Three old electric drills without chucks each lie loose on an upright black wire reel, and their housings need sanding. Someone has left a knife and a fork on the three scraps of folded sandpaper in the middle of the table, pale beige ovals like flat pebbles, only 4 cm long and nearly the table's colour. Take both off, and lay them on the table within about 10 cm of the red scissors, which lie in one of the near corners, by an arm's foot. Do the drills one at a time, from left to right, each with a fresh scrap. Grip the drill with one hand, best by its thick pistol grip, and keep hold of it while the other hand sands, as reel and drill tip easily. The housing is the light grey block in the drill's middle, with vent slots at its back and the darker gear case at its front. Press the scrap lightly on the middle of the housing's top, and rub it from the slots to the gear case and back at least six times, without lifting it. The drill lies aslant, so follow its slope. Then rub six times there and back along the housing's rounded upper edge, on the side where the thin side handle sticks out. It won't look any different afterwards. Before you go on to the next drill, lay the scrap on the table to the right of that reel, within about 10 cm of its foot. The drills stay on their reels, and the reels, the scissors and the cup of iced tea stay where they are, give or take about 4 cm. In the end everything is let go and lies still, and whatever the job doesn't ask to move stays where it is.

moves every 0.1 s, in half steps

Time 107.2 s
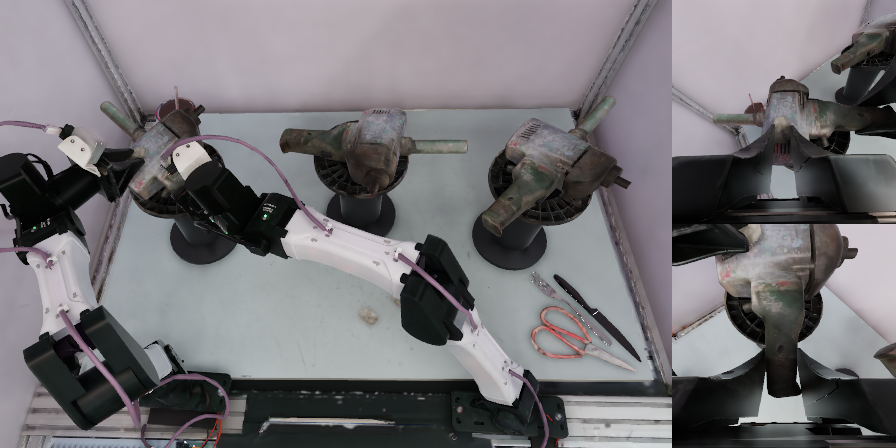C558 R434681380441542568571487569046 L405666393558507581577526442024

L508514522486500502490
L508516522486500502490
L508514522486500502490
L508518522486500502490
L508518522486500502490
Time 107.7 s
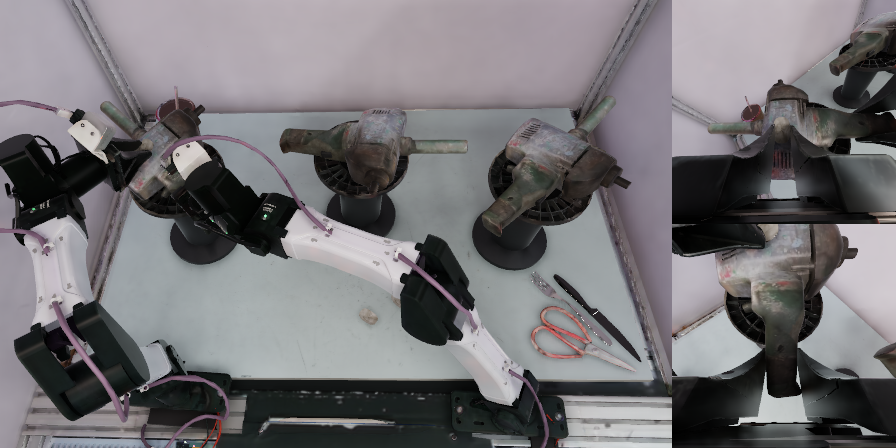C558 R434681380441542568571487569046 L409665396560512579575526439024

L508516522488498503490
L505516517490498503490
L505518517489498501490
L505516519488500499490
L508514522488502499490
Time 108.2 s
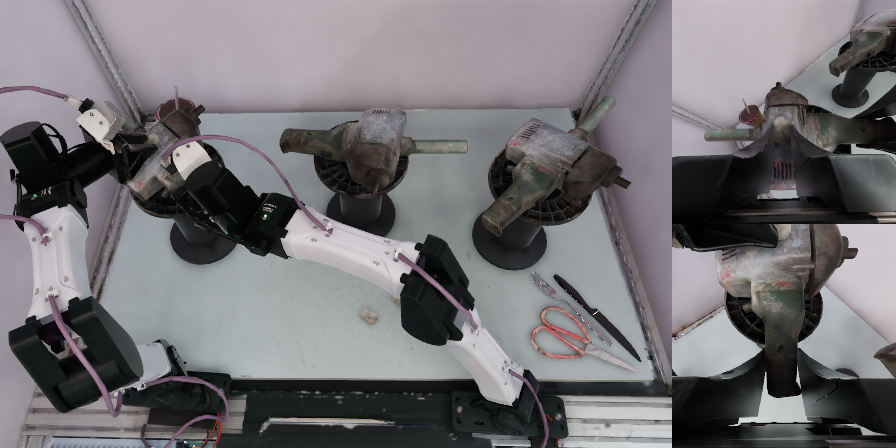C558 R434681380441542568571487569046 L411664399561516577573525437024

L511516524487502497490
L510516523487502497490
L513516523487502497490
L511516524487502497490
L513516523487502497490
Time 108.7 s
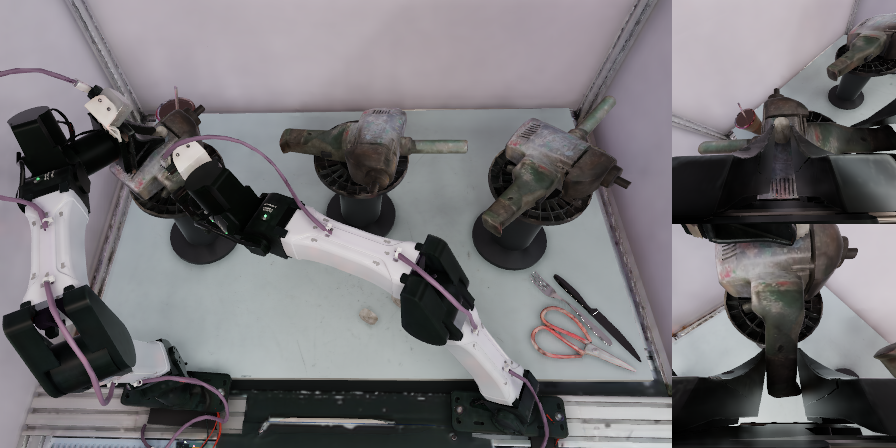C558 R434681380441542568571487569046 L414663403564518575571522433024

L511516524487504497490
L511518524487504497490
L511518524487504497490
L512518520488502499490
L503522510491500498490
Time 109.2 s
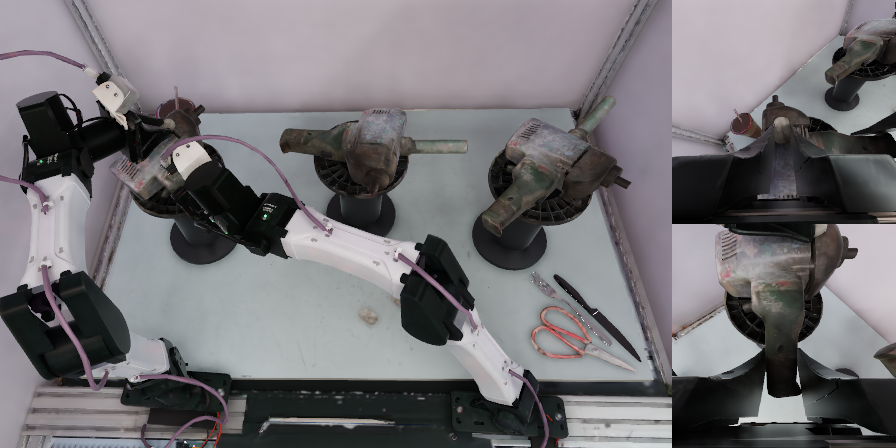C558 R434681380441542568571487569046 L417663406567521572569519430024

L491524498494496498490
L482526491496494499490
L480528487498492499490
L476530481500492500490
L472530478501490498490
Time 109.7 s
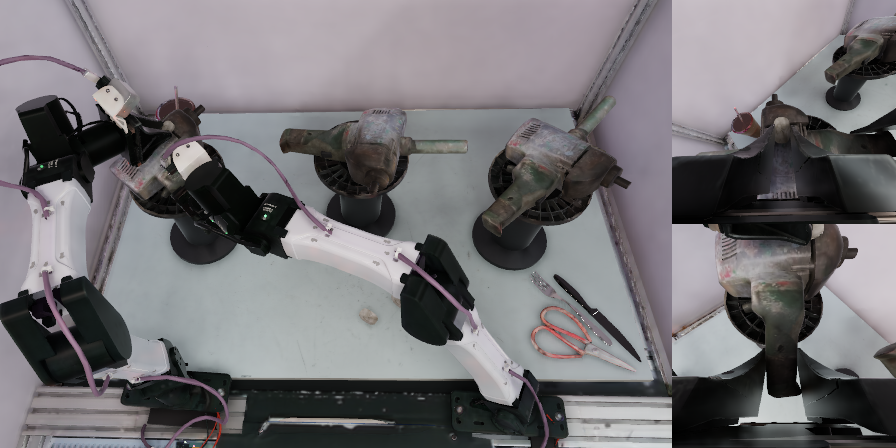C558 R434681380441542568571487569046 L417663405566520572569521431024

L471530479501490498490
L472530481501492498490
L472530481501492498490
L474530482500492497490
L474532482500492497490
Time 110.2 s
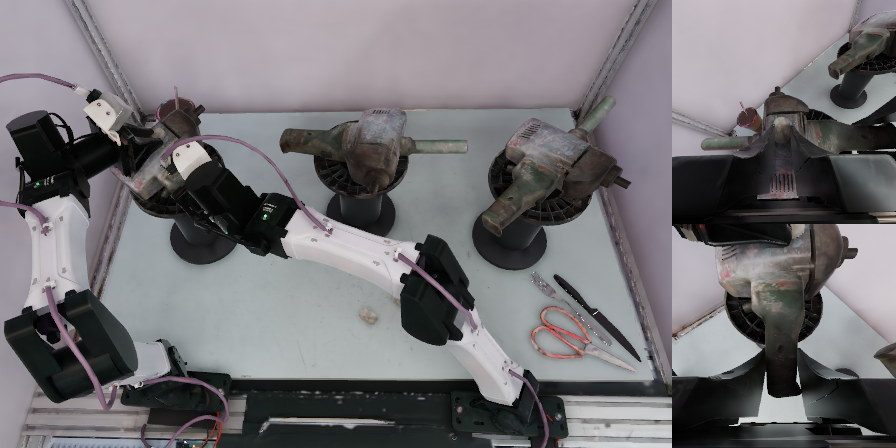C558 R434681380441542568571487569046 L413664401562518576572524435024

L474532482500492497490
L474530482501494496490
L475532480501494493490
L475530480501494493490
L475530480500494490490
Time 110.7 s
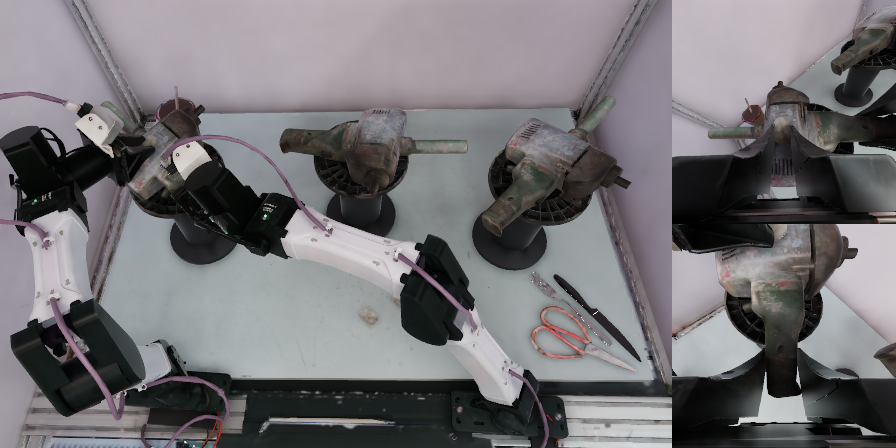C558 R434681380441542568571487569046 L409665398560514579574528439024

L475530480499494489490
L475530480499494489490
L476530479499494489490
L478532480500494487490
L478532480500496487490
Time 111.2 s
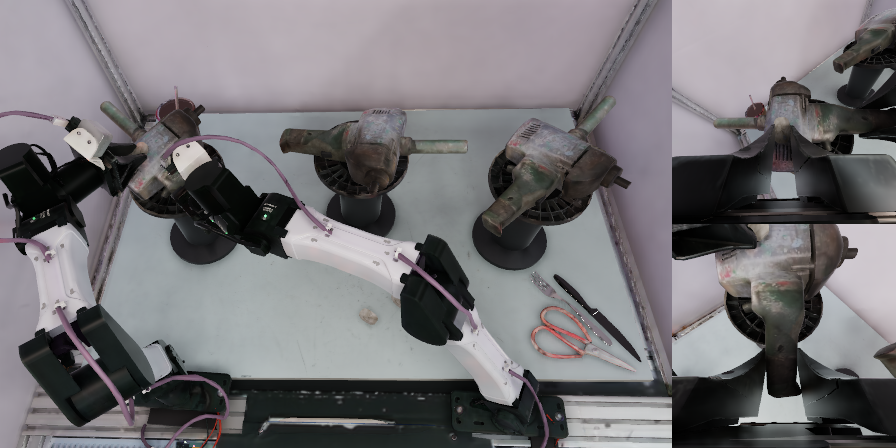C558 R434681380441542568571487569046 L406665395558509581576528442024

L478530480500496487490
L476530479498496486490
L476530479498494486490
L482528484496496489490
L494524495493498492490
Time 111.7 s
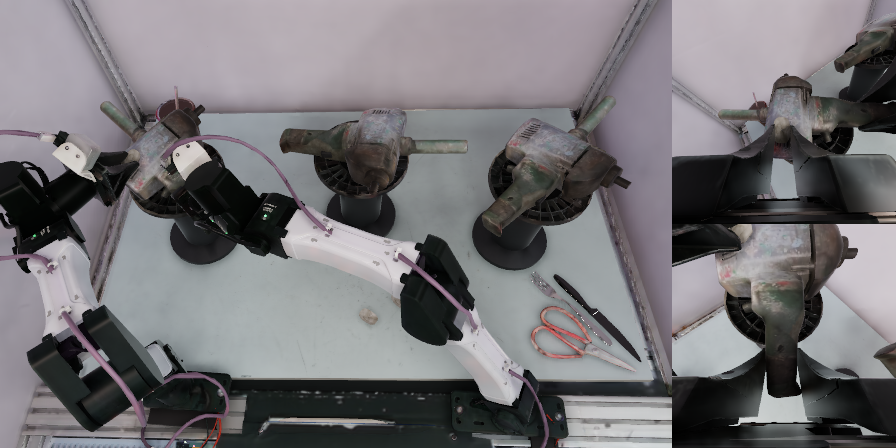C558 R434681380441542568571487569046 L403667391556504583579528445024

L503520505491500495490
L511518511488502496490
L513516516487502497490
L515514520486502499490
L511514521486500502490
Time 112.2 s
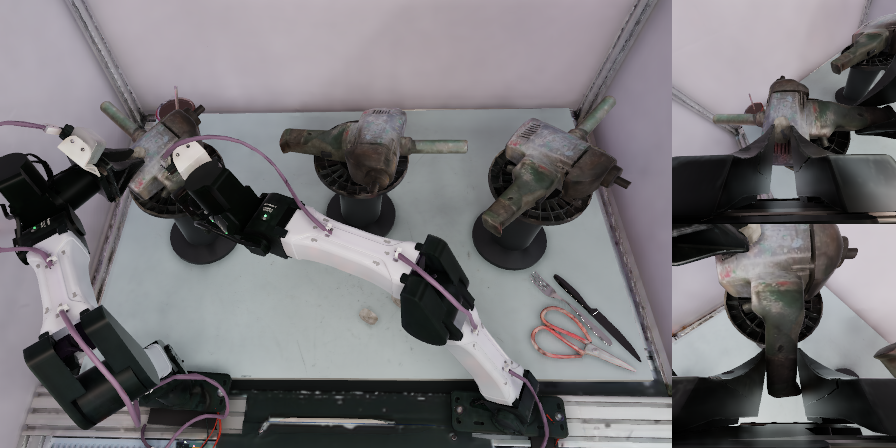C558 R434681380441542568571487569046 L405666393558507581577527442024

L508514522486500502490
L508516522486500502490
L508518522486498502490
L508518522486498502490
L510514523488500503490
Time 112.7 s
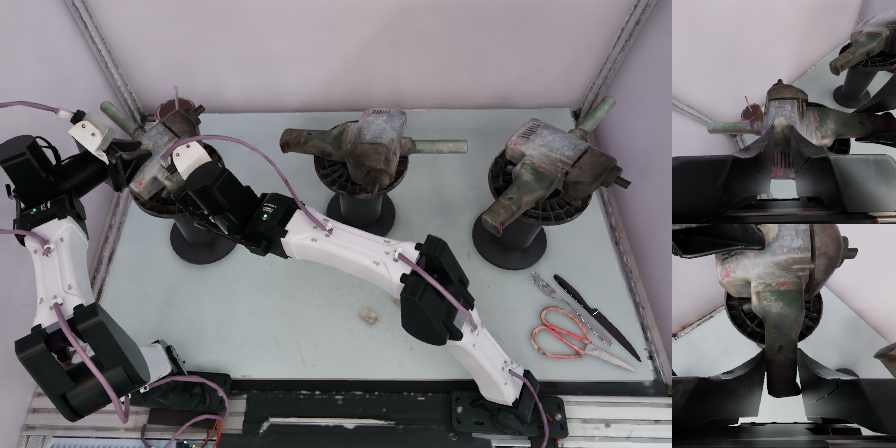C558 R434681380441542568571487569046 L409665396560512579575526439024

L508514522488500503490
L504518518489498501490
L503518515487498500490
L506516518488500499490
L508514522488502499490
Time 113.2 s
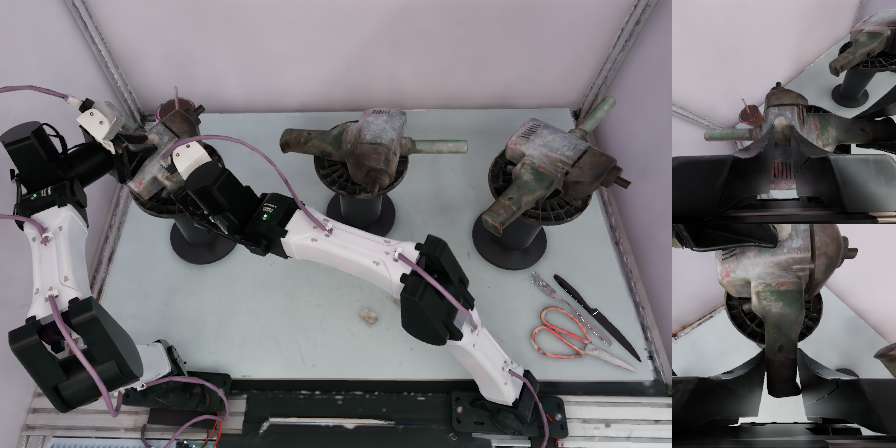C558 R434681380441542568571487569046 L411664399561516578574525437024

L511514524488504499490
L510516523488502499490
L511516524487502497490
L511516524487502497490
L511516524487502497490
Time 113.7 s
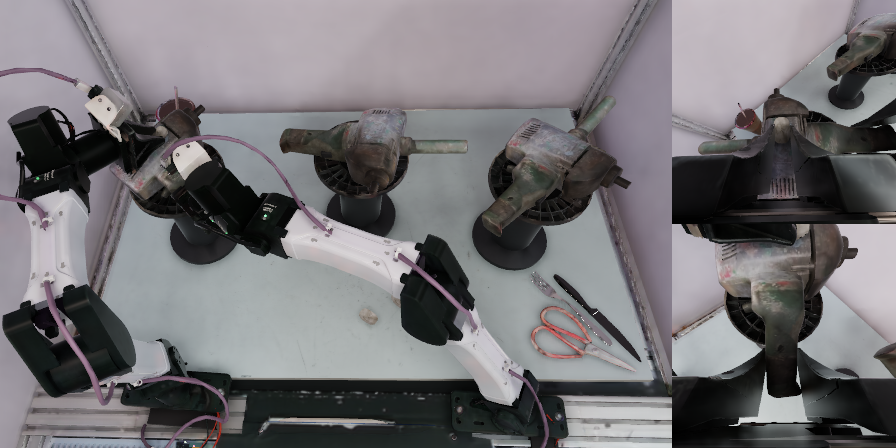C558 R434681380441542568571487569046 L414663402564518575571523434024

L513516523487502497490
L513518523487502497490
L513518523487504497490
L510518523487504497490
L500520510490500497490
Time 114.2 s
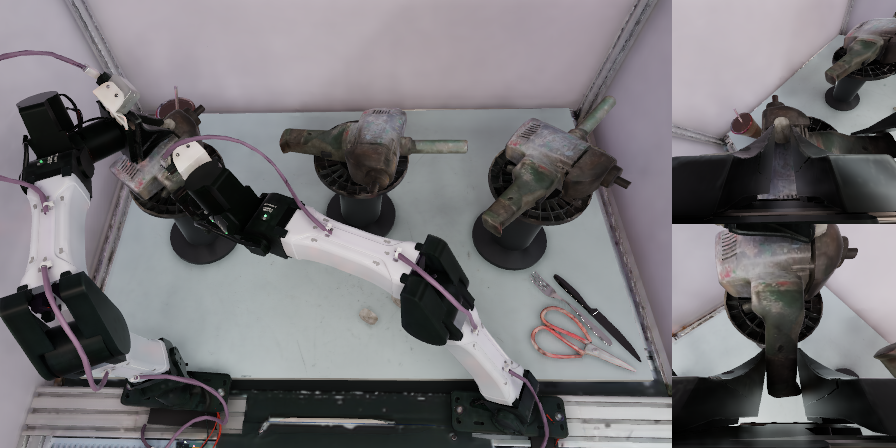C558 R434681380441542568571487569046 L417663406566521572569520430024

L491524498494496498490
L485526490498494499490
L481528485498492499490
L478530480498492499490
L473530479498490499490
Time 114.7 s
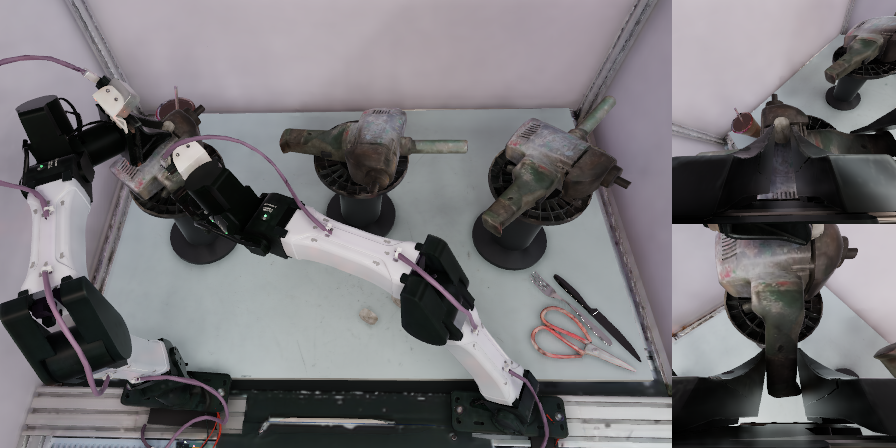C558 R434681380441542568571487569046 L416663404566520573570521431024

L471530479501490498490
L472530481501492498490
L472530481501492498490
L474530482501492498490
L474530482501492498490
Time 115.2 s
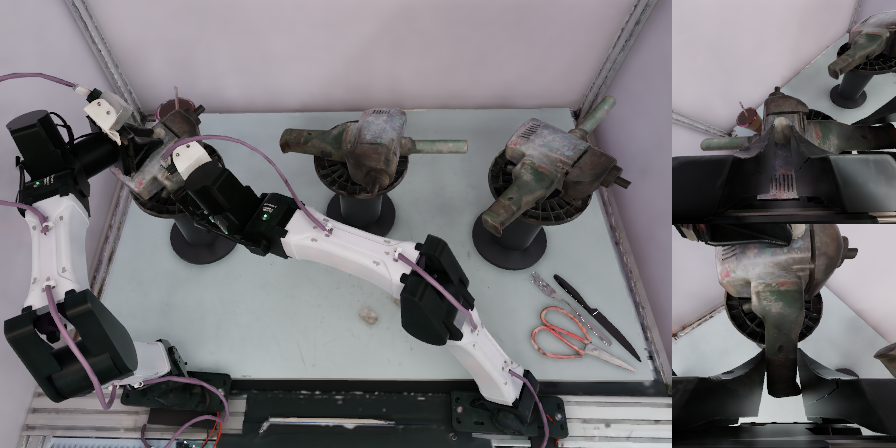C558 R434681380441542568571487569046 L413664401562518576572524435024

L474532482500492497490
L474530482501494496490
L474530482502494494490
L475530480502494491490
L475530480500494490490
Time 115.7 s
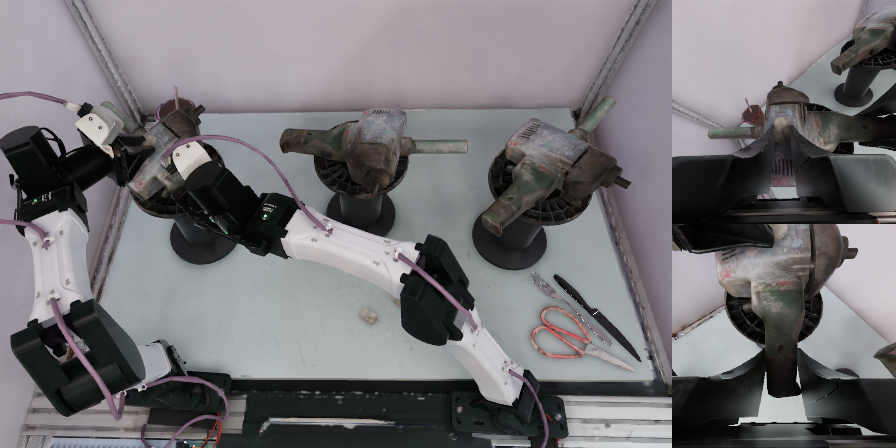C558 R434681380441542568571487569046 L409665398560514579574528439024

L475530480499494489490
L475530480499494489490
L476532479499494489490
L476532479499494489490
L476530479500494487490
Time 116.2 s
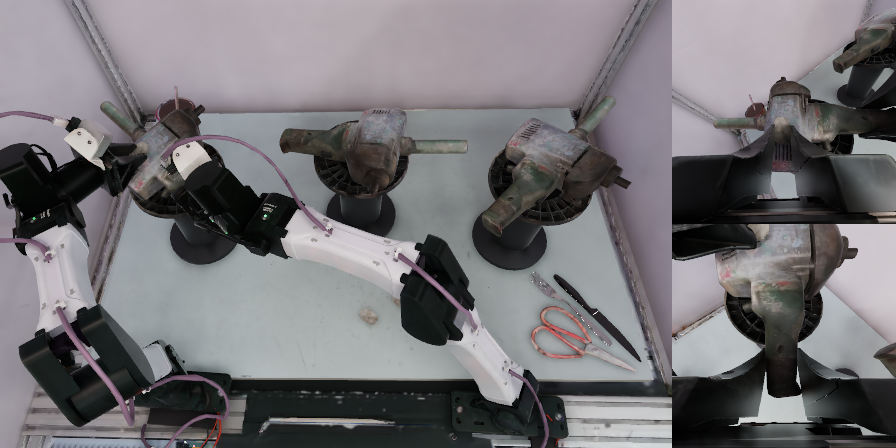C558 R434681380441542568571487569046 L406666394558509581577529442024

L478530480500496487490
L478530480500496487490
L478530480498496486490
L482528484497496488490
L490518490495496491490
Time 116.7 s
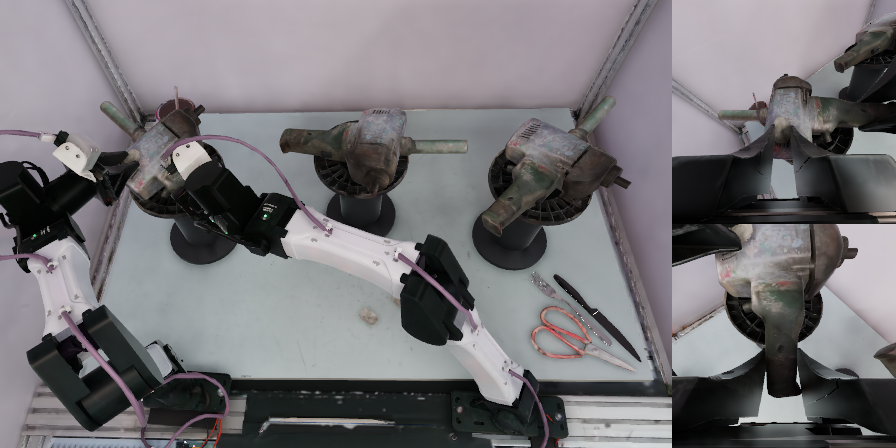C558 R434681380441542568571487569046 L403667391556504583579528445024

L499510494493498492490
L502502497492498494490
L505494497492498494490
L507486498494498495490
L503490500495496496490
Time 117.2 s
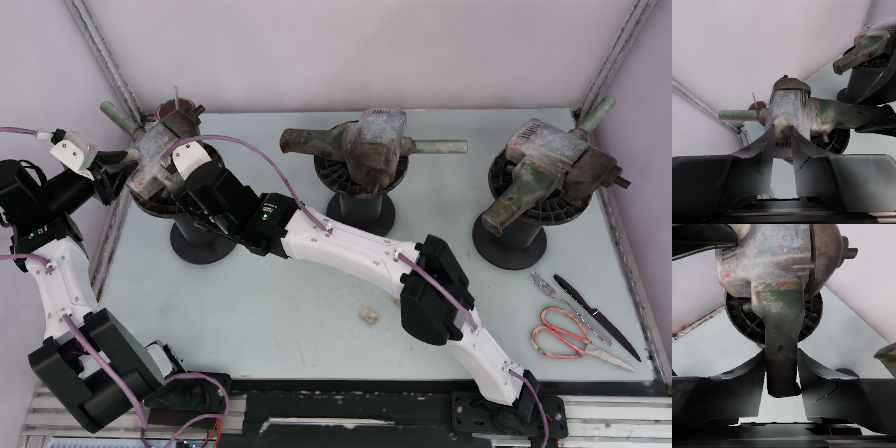C558 R434681380441542568571487569046 L403665391556504583579527445024

L500498500495496496490
L499506502494496495490
L496508502494496495490
L496506502495496496490
L496506502
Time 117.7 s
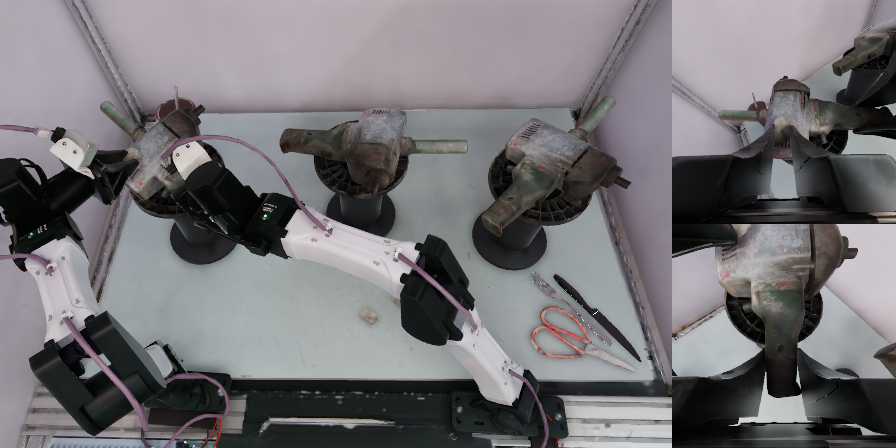C558 R434681380441542568571487569046 L403665390556505583580526445024

L499504502
hold
hold
hold
hold
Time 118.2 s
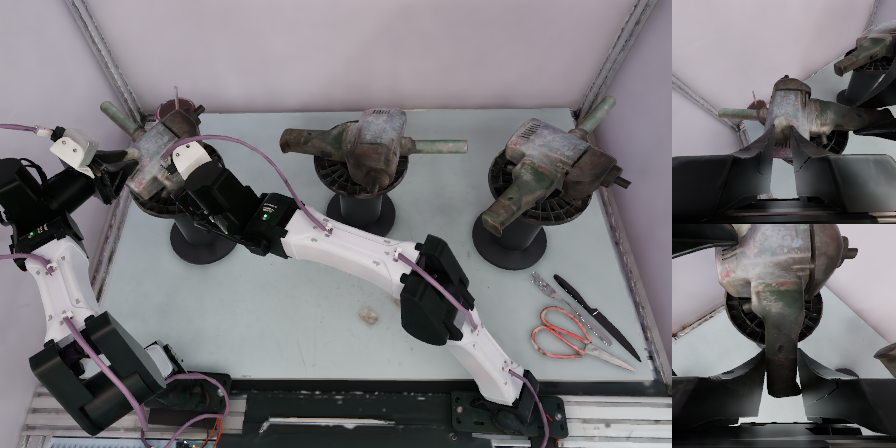C558 R434681380441542568571487569046 L403665391554505584581524446024

L499490504491496493490
L500478510481492485490
L498474516473488479490
L495484522469486475490
L494506523462484470490
